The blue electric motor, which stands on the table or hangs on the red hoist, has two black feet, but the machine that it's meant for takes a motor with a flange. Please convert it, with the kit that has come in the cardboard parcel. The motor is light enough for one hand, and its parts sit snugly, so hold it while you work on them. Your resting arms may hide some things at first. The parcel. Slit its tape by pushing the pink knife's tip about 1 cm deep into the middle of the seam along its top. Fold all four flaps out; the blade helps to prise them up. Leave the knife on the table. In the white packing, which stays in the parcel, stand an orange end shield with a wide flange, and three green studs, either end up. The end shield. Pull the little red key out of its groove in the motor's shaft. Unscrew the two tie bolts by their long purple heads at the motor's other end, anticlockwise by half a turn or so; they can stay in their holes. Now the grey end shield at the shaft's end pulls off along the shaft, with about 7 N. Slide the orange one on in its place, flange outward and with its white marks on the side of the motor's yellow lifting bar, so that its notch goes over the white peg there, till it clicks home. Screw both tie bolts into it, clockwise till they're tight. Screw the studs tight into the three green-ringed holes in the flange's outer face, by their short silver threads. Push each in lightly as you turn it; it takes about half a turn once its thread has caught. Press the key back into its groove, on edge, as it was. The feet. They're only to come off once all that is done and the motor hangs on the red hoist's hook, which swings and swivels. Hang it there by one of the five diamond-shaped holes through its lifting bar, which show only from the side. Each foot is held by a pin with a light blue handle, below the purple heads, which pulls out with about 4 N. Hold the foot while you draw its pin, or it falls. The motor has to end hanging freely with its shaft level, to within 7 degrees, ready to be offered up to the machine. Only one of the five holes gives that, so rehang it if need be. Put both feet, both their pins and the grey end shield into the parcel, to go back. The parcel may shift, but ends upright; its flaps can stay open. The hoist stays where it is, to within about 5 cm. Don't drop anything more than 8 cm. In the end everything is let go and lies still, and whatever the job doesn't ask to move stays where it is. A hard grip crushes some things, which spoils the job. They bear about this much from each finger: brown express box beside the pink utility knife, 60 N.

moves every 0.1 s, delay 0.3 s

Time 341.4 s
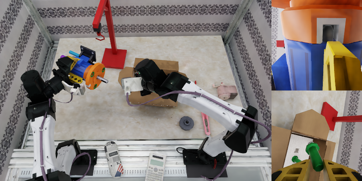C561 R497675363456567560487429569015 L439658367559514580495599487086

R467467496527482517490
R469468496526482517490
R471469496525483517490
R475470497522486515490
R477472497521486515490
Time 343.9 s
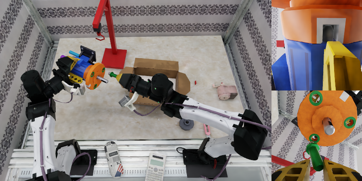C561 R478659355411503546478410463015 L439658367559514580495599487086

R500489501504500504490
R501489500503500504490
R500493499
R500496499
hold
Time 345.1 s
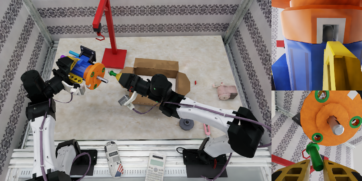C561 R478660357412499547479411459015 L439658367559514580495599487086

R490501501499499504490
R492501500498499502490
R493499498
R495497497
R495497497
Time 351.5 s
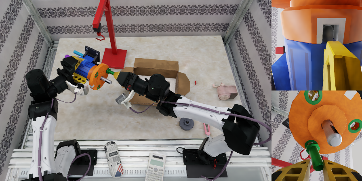C561 R475659358412495547484410460014 L443658367561515578493599487086

R500505500 L510498493500507499490
R500505500 L510498493500507499490
R500505500 L510498493500507499490
R500505500499500498504 L508498494500506499490
R500505500 L507499494500506499490
R500505500499500498514 L506499495500505499490
R500505500 L504499495500505499490
R500505500 L503499495500504499490
R500504500499500499491 L495500501
R500504500500500499490 L490501505500494501490
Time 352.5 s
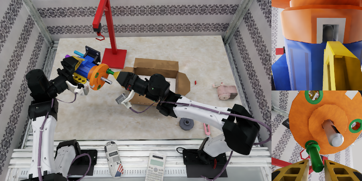C561 R475659358412495547483410460022 L444658366563514576493599487086

R500503500500500499494 L488501506500493501490
R500503500 L488501506500493501490
R500503500 L488501507500493501490
R500503500 L490501506500494501490
R500503500 L491501506500494501490
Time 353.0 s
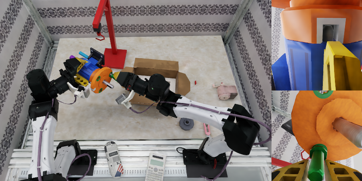C561 R475660358412496547483410460018 L447658364569513571494599488086

R500502500 L491501505500494501490
R500502500 L493501504500495501490
L495501503500497501490
L498501502
hold
R500501500500500500483
R500501499500500500483
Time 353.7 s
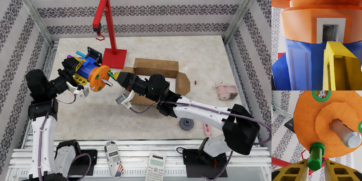C561 R475660358412496547482410460018 L445658365565514575493599488086

R500501499500500500494
hold
hold
hold
L503500499
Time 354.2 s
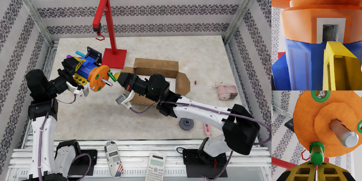C561 R475660358412496547482410460000 L444658365565514575493599488086

L504500499499502499490
L505500499
L506500498500503500490
L506499498
L504499499
L504499499
L503499499
L503499499
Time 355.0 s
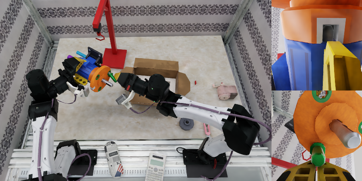C561 R475660358412497547482410460000 L445658365565514575493599488086

L503499499
L503499499
L503499499
L503499499
L502499500
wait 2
L501498499
L501498499
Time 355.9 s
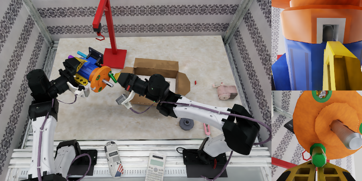C561 R475660358412497547482410460000 L446658365566514574492599488086

L501498499
L501498499
L500498499
L500498499
L500498500
hold
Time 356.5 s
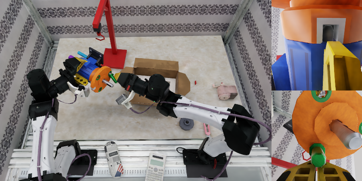C561 R475660358412497547482410460000 L446658365566514573493599487086

hold
R500499500500500500522 L500498500
R500499500500500500522
R500499500500500500516
hold
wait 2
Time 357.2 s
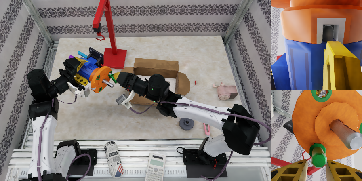C561 R475660358412497547482410460021 L446658365567514573493599487086

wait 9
R500499500499499501507
R500499500499499501507
R499500499495499503505
R498500498491499504500
R498500497487498506500
R497501496485498507500
R497501496483498508500
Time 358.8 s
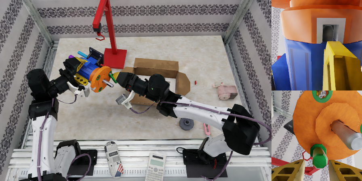C561 R475660358412497547483409461028 L446658365567514573493599488086

R497502495482498508500
R497502496482498508500
R497502496482498508500
R497503496481498508500
R497503496481498507500
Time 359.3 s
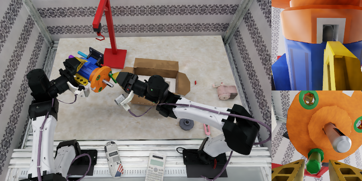C561 R474660357411497546490404474029 L446658365567514573493599488086

R498503497483498506500
R498503498486498505500
R499503499490499503500
R499503499493499502500
R499503499495499501500
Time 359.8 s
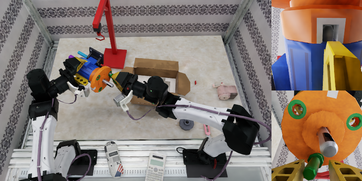C561 R473660355411497545500400494029 L446658365567514573493599488086

R499503499496499500500
R499503499496499500500
R499503499
R499503499
R499502499
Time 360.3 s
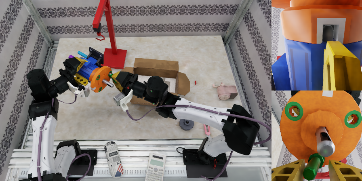C561 R473660355411497544503400499029 L446658365567514573493599488086

hold
hold
hold
hold
hold
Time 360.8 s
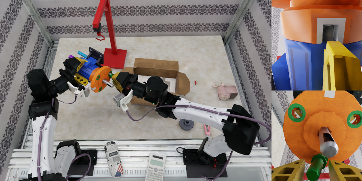C561 R473662355410498544503400502029 L446658365567514573493599488086

R500498500
R500498500 L499500500
L498500500500499500490
L498500501
L497500501
L496500501500498500490
L496500501
R500498500 L496500501
L496500501
L497500501
L497500501
L497500501
L497500501
L498500501
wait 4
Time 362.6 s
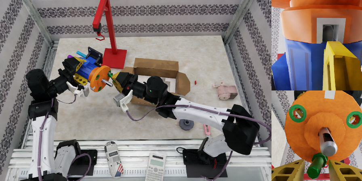C561 R473661355410499544503400502029 L445658365566514574493599488086

R500499501
R500498501501501501496
R501498501
R501498501501501501495
R501497501
R501497502502501501495
R501496502502501502495
R501495502502501502495
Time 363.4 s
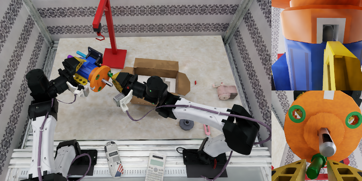C561 R473661355410498544503400502024 L445658365566514574493599488086

R501495502
R501495502502501502495
R502495502502501502495
R501495502502501502495
R501496502501501502495
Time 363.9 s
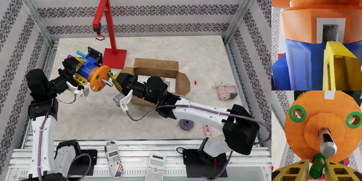C561 R473661355410498544503400502017 L445658365566514574493599488086

R501497502501501501495
R501497501501500501495
R501497501501500501508
R501497501
R501498501
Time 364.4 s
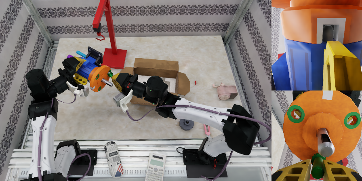C561 R473661355410497544503400501013 L445658365566514574493599488086

R501498501
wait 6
R501499501
R502500503500501500500
R503500504
R503500506500502500500
R504500507
R505500509
R506500510500503500500
R507500511500504500500
R507500512500504500500
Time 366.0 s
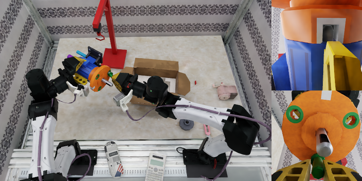C561 R473660355410497543504400500013 L445658365566514574493599488086

R508500513500504500500
R508500513500505500500
R508500513500505500500
R508500513500505500500
R508500513500505500500
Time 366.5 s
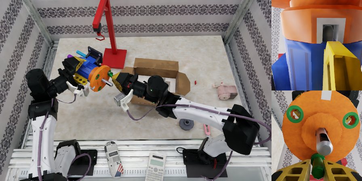C561 R473660355409497542504400500013 L445658365566514574493599488086

R508500513500506501500
R508500513500506501500
R507500513500506501500
R507500513500506500500
R507500512500505501500
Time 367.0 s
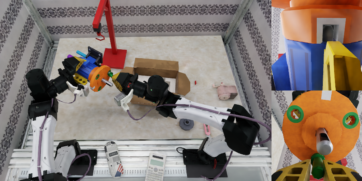C561 R473660355409497542504400500014 L445658365566514574493599488086

R505500509500505501500
R503500505500503500500
L501502498
R497501496 L501501498
R497501495 L501501498
R497501495 L502501498
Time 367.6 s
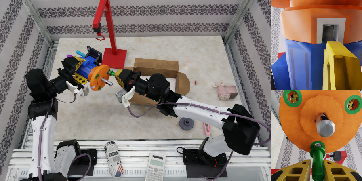C561 R476660359412496547504400500013 L445657366565514575493599488086

R496501495 L502501498
R496501495 L501501498
R496501495 L501501499
R497501495 L501501498
R497501495 L501501498
R497501496
R498501497 L501501499
R498501498 L501501499
R499501498
R499501498
R499500498
R499500498
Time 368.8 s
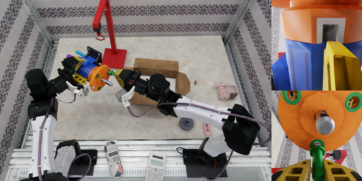C561 R476660359412496548504400500013 L444658365565514575493599488086

hold
hold
hold
R499500499500499500490
R499500499
R499500498499500500489
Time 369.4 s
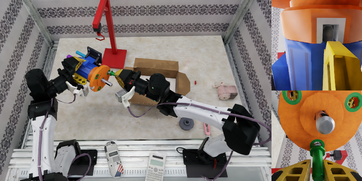C561 R476660359412497548504400500013 L444658365565514574493599487086

R499501498499500500489
R498501498499499500489
R498501497
R498501496
R497501496
R497502496
R497502496
R498501496
R498501497
R498501498
R498501498
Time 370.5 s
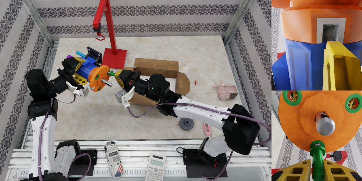C561 R476660359412497547504400500012 L444658365566514574493599487086

R498501498
R498501498
R498501498
R499501498
R499501498
R499501498
R499501498
R499501498
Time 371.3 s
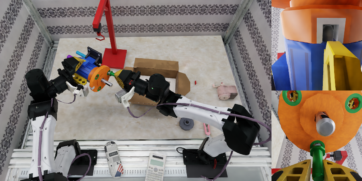C561 R476660359412497548504400500012 L444658365566514574493599487086

R499501498
R499501498
R499501499
R499501499
R499501499
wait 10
R499501499500499500508
hold
hold
hold
hold
hold
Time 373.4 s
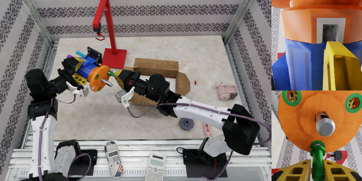C561 R475660359412497548504400501013 L445658365566514574493599488086

R499501498
R499501498
R499501498
R499502497
R498502497500499499500
R498502497
R498502497
R498502497
R498502497
R498502497
R498502497
R499502498
hold
hold
hold
R500501499500500499505
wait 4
R500501499500500499508
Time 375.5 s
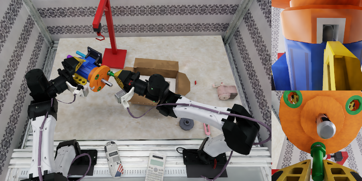C561 R475661358412497547504400501013 L445658365566514574493599488086

hold
hold
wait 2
R501501501500500499514
R502501502
R505501508499504500495
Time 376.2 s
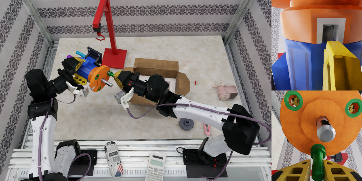C561 R475661358412497547504400501013 L444658365566514574493599488086

R510501518499508500487
R510501517499508500492 L502500499
R509501515499507500500
R508501514499507500500
R506501511499505500500
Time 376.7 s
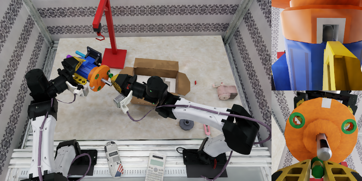C561 R472661353408497540503400500013 L444658365565514575493599487086

R504501506499503500500
R502501503
hold
hold
hold
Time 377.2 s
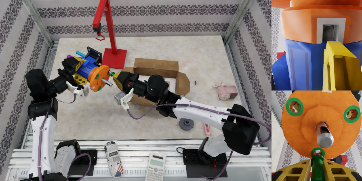C561 R474661357411497545503400500013 L444658365565514575493599488086

hold
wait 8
R500500499500500500487
R500500499500500500487
R500500499500500500489
R500500499500500500489
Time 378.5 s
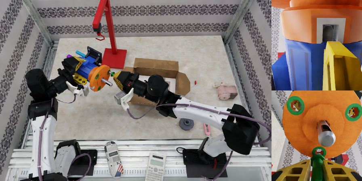C561 R474661357411497545503400501013 L444658365565514575493599488086

R500500499500500500489
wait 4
L499501499499499500490
R501500499 L497501500
R502500498 L494501501499498500490
R503500498 L491501501499496500490
R505500497 L489501502499495500490
R505500497499501499490 L486501503499494500490
R508501497495503498490 L485501503499494500490
R509501498492505496490 L485501503499494500490
R513504499486509494490 L488501502499495500490
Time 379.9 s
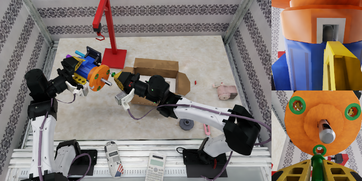C561 R475661356411498545503400501012 L443658366564514575493599488086

R514506501482511491490 L490501502500496500490
R514507503480512490490 L493501501499497500490
R514504505479513491490 L495501501
R516507507478514490490 L496501501
R517511508478514490490 L496500501
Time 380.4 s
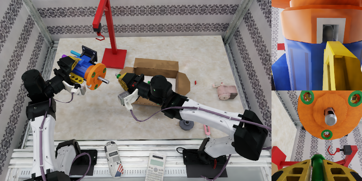C561 R480663356415511552497401515012 L440658366560514579494599487086

R517514509477513489490 L496500501
R518516512477514489490 L496500501
R517520514477514489490 L496500501
R518526519476515488490 L498500500
R518534521475515486490
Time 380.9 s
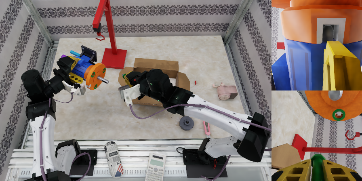C561 R486666358426534559490409541012 L439658367560514579494599487086

R518535520475514486490
R517533519476514487490
R517533518476513488490
R516533516476513488490
R515534515475513488490
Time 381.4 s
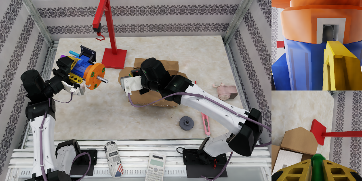C561 R493672365442558557489425565012 L439658367559514579494599487086

R514535513475512488490 L499498500
R513536511474512488490 L499497500
R512537508474512488490 L499497501
R511538505473511489490 L499497501
R510538501473511489490 L499497500
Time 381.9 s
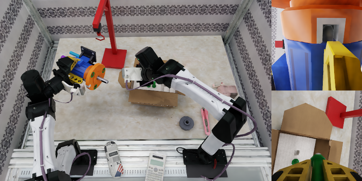C561 R499681373462578549495445583012 L439659366559515579494599486086

R509536498474510490490 L499497500
R508530495477508492490 L499497500
R507527492480507493490 L500497500
R506524491482506494490 L500498500
R504522492483505494490
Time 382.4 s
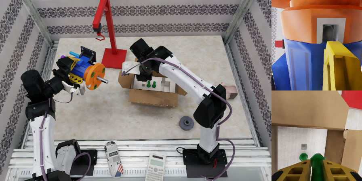C561 R502691379478592533504467594012 L439659366559515579494599486086

R503522493484504495490
R504521494485503495490
R505521493485503495490
R504520493485504495490
R503518492487503496490
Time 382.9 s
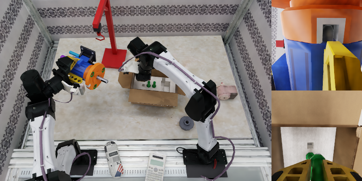C561 R502696379485596522510479597012 L438658367559515579494599486086

R503516492489502496490
R503514491490500497490
R502512493492500498490
R501513494492500498490
R501513494492500498490
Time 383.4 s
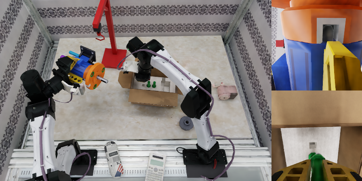C561 R503698379488598517513485598012 L438658367559515580494599486086

R501511495493499498490
R502507496495499499490
R501502497
R500499498
hold
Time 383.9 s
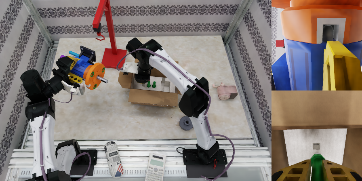C561 R503701378490599511513490599012 L438658367559515580494599486086

hold
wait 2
R500501501
R501502502
R502506503
R503509504
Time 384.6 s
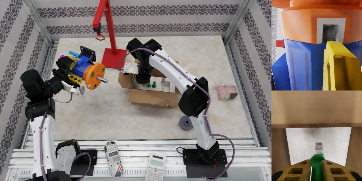C561 R504702377490599509513493599012 L438658366559515580494599486086

R503510504
R503510504
R501509505
R500509505503500502490
R499505506503500502490
